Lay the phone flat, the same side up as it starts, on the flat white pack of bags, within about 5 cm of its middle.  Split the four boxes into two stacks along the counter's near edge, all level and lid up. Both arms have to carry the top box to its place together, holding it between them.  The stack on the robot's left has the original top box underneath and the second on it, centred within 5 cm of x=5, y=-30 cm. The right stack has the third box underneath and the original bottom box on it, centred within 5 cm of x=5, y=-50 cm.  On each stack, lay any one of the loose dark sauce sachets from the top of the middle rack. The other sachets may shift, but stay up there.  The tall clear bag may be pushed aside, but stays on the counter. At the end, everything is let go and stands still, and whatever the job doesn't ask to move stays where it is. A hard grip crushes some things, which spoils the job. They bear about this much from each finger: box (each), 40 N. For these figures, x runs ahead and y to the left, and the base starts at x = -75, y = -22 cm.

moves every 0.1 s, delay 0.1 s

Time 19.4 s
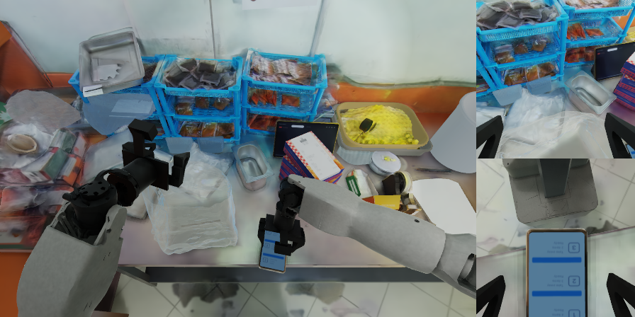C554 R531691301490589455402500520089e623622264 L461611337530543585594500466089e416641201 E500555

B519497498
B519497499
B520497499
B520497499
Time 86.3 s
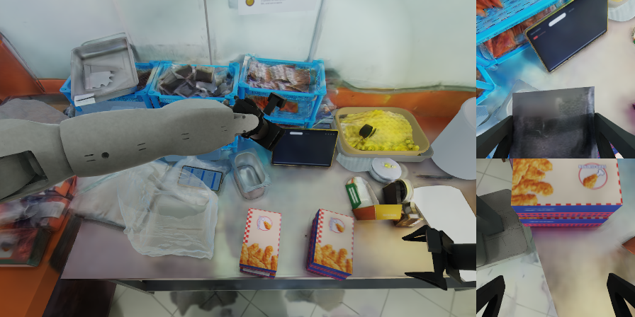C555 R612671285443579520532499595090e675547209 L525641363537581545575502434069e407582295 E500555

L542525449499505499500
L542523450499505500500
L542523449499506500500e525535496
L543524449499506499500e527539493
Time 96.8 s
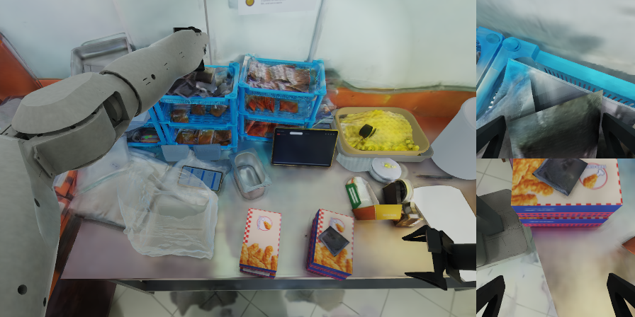C555 R612671285443579520532499595090e675547209 L449633441463574556591518536083e435576309 E500555

L500501499500500500492
L499501499500500500492
L499501499500500500492
L501501499499500500492
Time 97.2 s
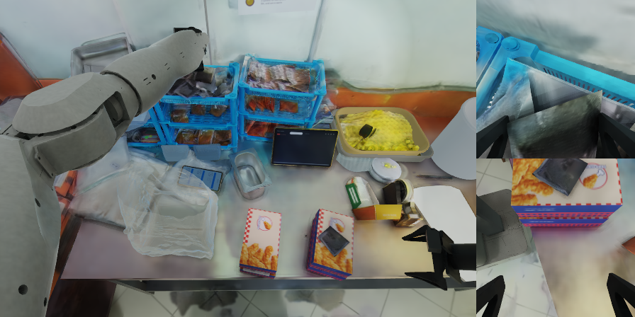C555 R612671285443579520532499595090e675547209 L449633441463574556591518536076e436576309 E500555

L500500499499500500506
hold
L500490497500502500500
L503480496500504500500
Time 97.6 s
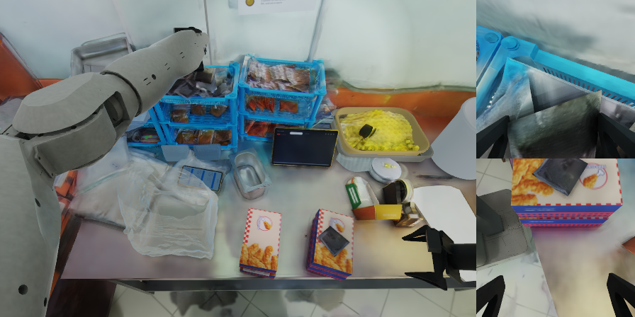C555 R612671285443579520532499595090e675547209 L450633441463574556591518536076e434576309 E500555

L510469489500512499500
L512461483501517499500
L505465489502512500500
L494476498502504500500
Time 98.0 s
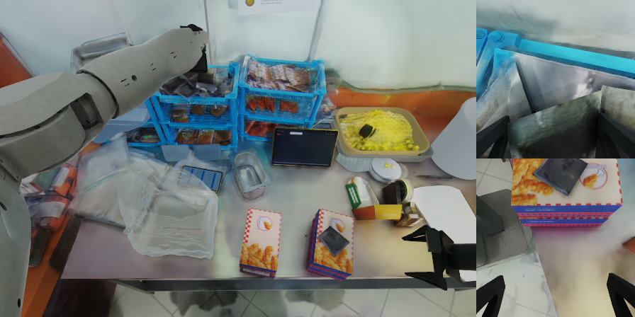C555 R612671285443579520532499595090e675547209 L455627435473576559596518520076e424573306 E500555

L492488503
L502493502
L504494502
L504494502
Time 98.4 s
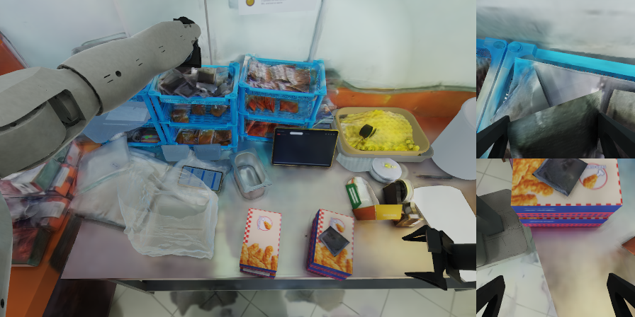C555 R612671285443579520532499595090e675547209 L452623435473575560596518520076e420571305 E500555

L503494502
L501495501
L500497501
L499498500
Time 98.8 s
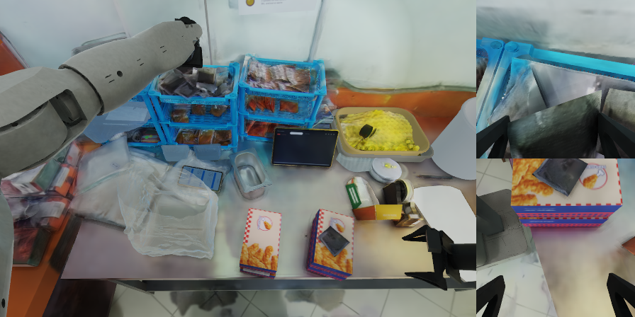C555 R612671285443579520532499595090e675547209 L453623435474576560596518520076e420571305 E500555

L499498501
L499498500
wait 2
L504499491500504500500
L508499481500507499500
L515500465500514497500
L511502455499517497500
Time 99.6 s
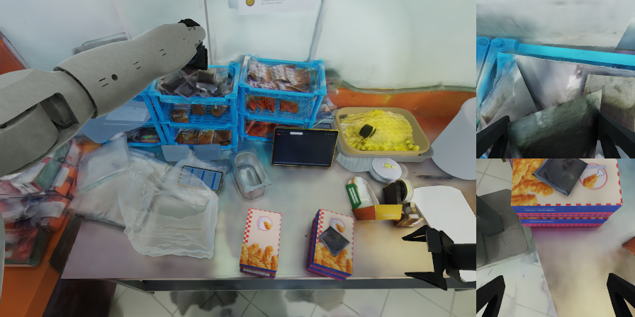C555 R612671285443579520532499595090e675547209 L459622430480576562598517511076e415570302 E500555

L511503445498519497500
L513503442498520497500
L517505442499520496500
L519507443499518497500
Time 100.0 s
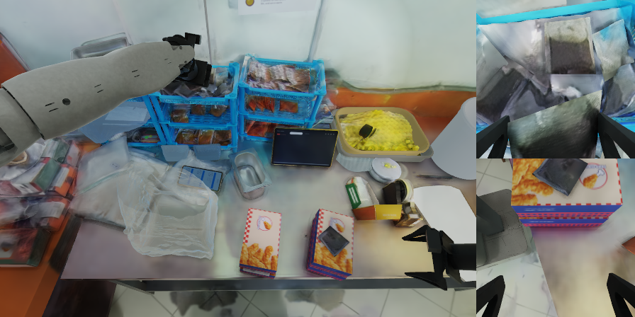C555 R612671285443579520532499595090e675547209 L466623410502577564598511484076e397569292 E500555

L520513444498515497500
L522517445498513498500e478512475
L523521446499510498500e483517478
L526527445498509498500
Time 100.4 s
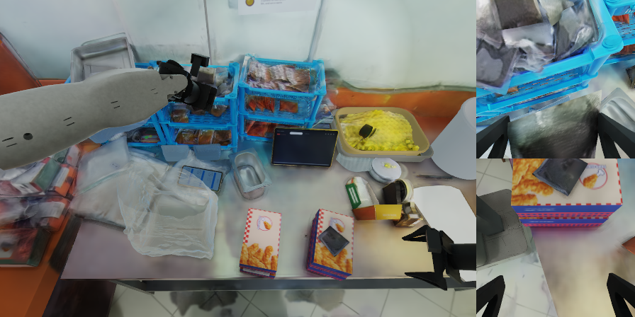C555 R612671285443579520532499595090e675547209 L474627389517577562593508464076e386571282 E500555

L526531446498507499500
L526529449499506499500
L527527450499505499500
L527527449499505499500e498526486
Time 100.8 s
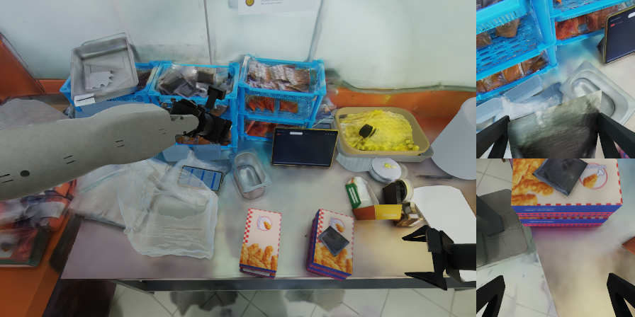C555 R612671285443579520532499595090e675547209 L486637369525577558589506454076e384577277 E500555

L525528450499505499500e499529484
L527532446499506498500e500530484
L529536441498506498500
L528534443498506499500
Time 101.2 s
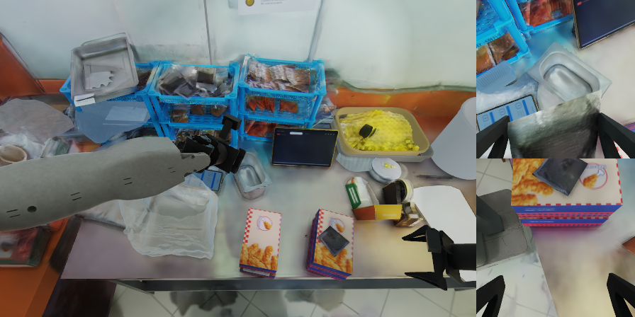C555 R612671285443579520532499595090e675547209 L496647351531577557585504448076e384586273 E500555

L528527449499506499500
L529524451499506499500e508530488
L531524450499506498500e510535485
L530530445499505499500e512538482
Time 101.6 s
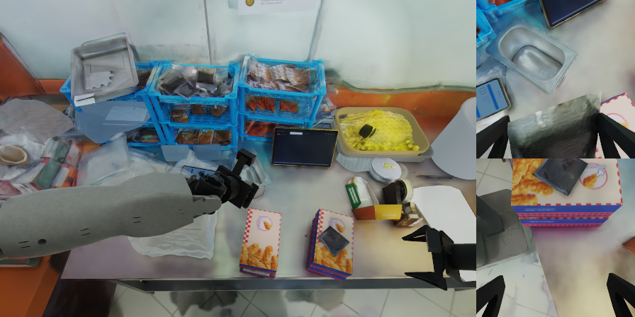C555 R612671285443579520532499595090e675547209 L505657333535576554581504442076e385595269 E500555

L531538438497506499500
L531536442497506498500
L523533460498504499500
L516531475e513531479
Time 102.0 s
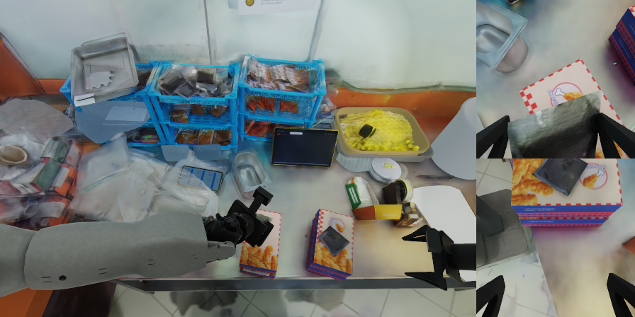C555 R612671285443579520532499595090e675547209 L515671312540577549576501436076e389607263 E500555

L510534485e511531476
L506541486e510530474
L503541483497501500500
L502529488
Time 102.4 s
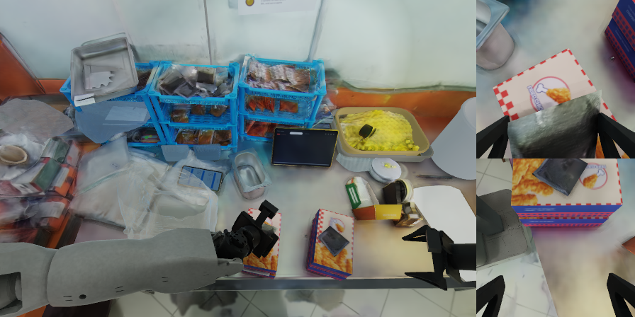C555 R612671285443579520532499595090e675547209 L519682308540576550576502435076e393616258 E500555

L501510499500500500514
L500503506501499500514e503507492
L500502502500499500510e502506491
L500503497
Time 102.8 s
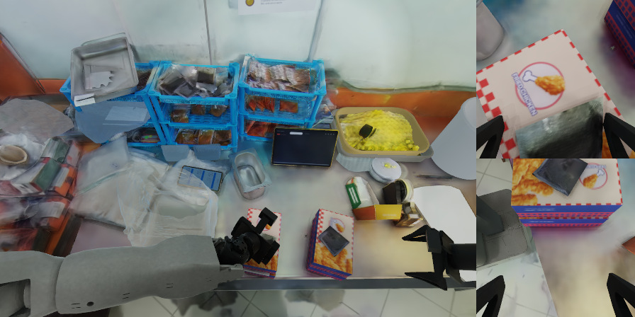C555 R612671285443579520532499595090e675547209 L519687308541576550576502435087e394619256 E500555

L500505492
L500502497
hold
hold
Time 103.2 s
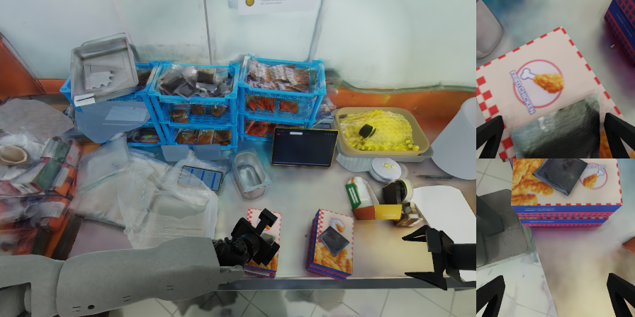C555 R612671285443579520532499595090e675547209 L519688306541577550576501435088e394620254 E500555

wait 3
L500487500
L500475500
L498459499
L495451498
L484453493e480487486
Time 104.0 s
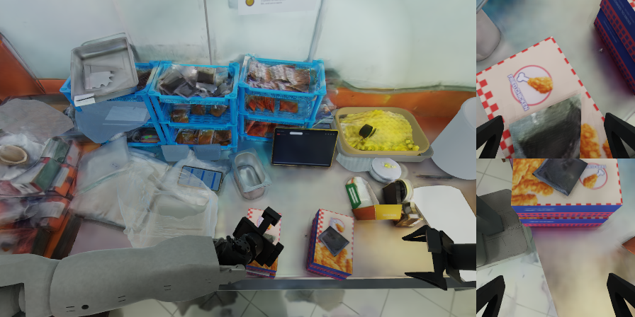C555 R612671285443579520532499595090e675547209 L520679304541577548576500435088e393619254 E500555

L476458487e475486478
L476473482
L480487479
L488492492
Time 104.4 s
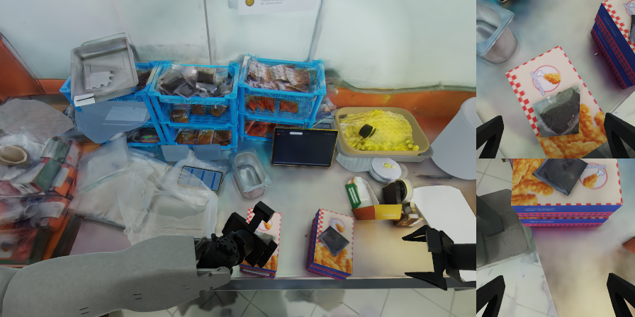C555 R612671285443579520532499595090e675547209 L513664300541577549576501435088e385614249 E500555

L495495499
L499497500
L500497501
L500498501
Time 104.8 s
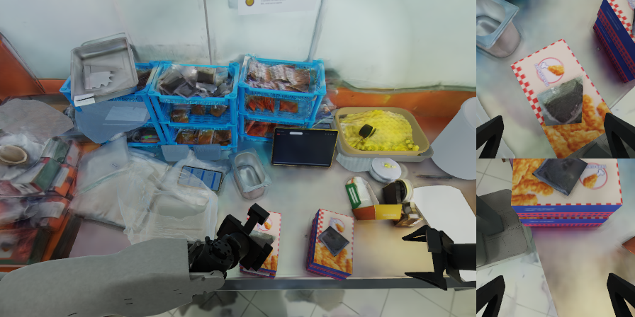C555 R612671285443579520532499595090e675547209 L511664299541577549576501435088e383612247 E500555

L500498501
L500498501
L500498501
L500498500
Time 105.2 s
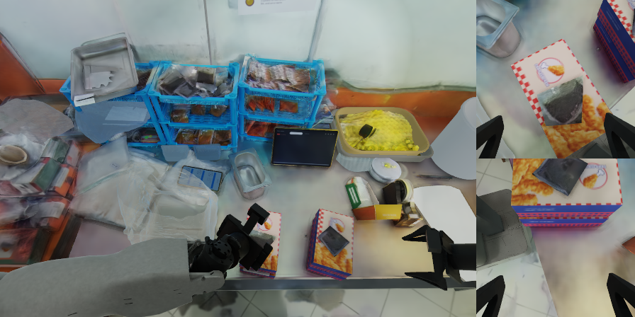C555 R612671285443579520532499595090e675547209 L511664299541577549576501435088e383612247 E500555

hold
hold
hold
hold
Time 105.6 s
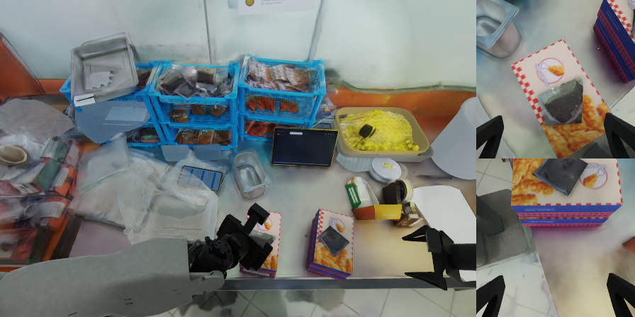C555 R612671285443579520532499595090e675547209 L511664299541577549576501435088e383612247 E500555

hold
hold
hold
hold
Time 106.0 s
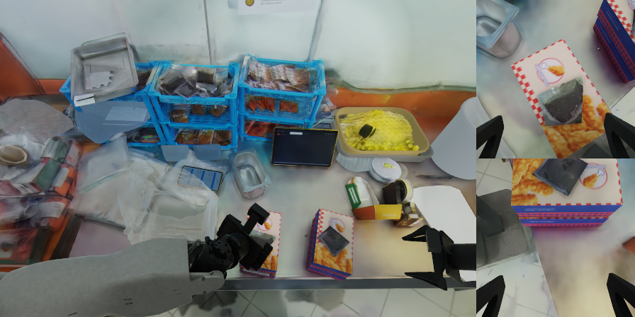C555 R612671285443579520532499595090e675547209 L511664299541577549576501435088e383612247 E500555

done
